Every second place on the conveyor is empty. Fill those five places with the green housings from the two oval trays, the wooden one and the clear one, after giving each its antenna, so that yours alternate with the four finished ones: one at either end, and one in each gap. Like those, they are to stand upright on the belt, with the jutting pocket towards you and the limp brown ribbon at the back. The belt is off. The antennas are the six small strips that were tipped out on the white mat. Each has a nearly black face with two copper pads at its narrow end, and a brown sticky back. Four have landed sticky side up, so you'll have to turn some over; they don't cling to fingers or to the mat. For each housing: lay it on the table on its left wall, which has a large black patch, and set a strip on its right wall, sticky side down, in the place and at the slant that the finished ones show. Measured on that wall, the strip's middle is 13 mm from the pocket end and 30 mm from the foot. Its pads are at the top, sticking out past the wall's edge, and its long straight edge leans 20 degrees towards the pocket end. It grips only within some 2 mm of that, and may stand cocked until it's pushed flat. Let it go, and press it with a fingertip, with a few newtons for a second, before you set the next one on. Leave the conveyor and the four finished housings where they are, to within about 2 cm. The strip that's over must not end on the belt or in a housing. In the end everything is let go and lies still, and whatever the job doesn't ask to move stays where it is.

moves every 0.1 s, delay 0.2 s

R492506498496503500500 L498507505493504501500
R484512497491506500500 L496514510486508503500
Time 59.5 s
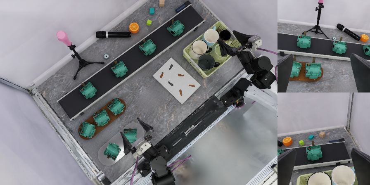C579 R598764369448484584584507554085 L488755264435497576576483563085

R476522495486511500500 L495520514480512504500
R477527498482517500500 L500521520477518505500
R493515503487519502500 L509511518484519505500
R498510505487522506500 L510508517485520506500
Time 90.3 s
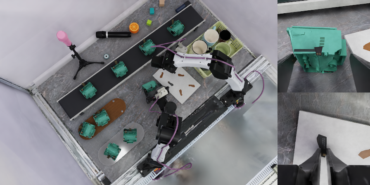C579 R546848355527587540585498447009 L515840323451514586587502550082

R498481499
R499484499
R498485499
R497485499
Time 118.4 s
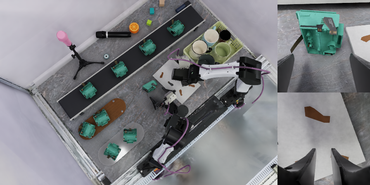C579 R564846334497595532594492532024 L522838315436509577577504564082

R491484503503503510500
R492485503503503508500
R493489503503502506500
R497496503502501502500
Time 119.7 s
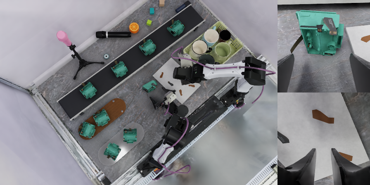C579 R562842335490593535596500529024 L522838315436509576577504564082

L493503515502502498500
L493500514502502498500
L495500512
L497500510
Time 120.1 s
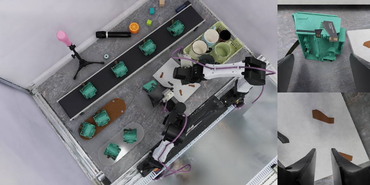C579 R562842335490593535596500529024 L519841319435509576576502565082

L498501508
L496501507500501501500
L495500507
L496499506500500501500
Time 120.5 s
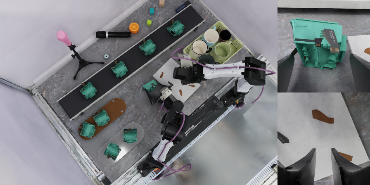C579 R562842335490593535596499529024 L517841322436509576576500565082

L498499504
L501499502
L502500501
hold
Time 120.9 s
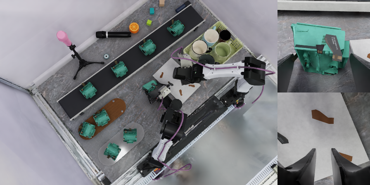C579 R562842335490593535596499529024 L515841323435509575576501566082

hold
hold
L501500501500501500463
L501500500500500500463
L501500500500500500472
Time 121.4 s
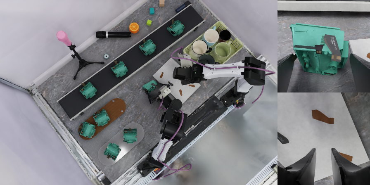C579 R562842335490593535596499529024 L515841323435509576576501565077

L500500500500500500479
L500500500500500500479
L500500500500500500479
L500492499
L500484499
L499473494495503501490
L498461490490507502490
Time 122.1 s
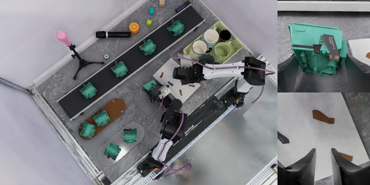C579 R562842335490593535596499529024 L515841324436509576576501565066

L491451481485510503490
L483452475479513504490
L474465469473514506490
L470478465467516508490
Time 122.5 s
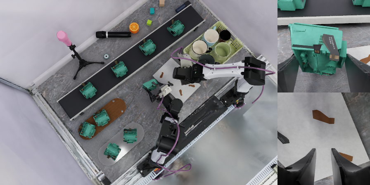C579 R562842335490593535596499529024 L515826322440511579580503560066

L467491464464518509490
L467495465462520509490
L468494471466520507490
L471492474469520505490
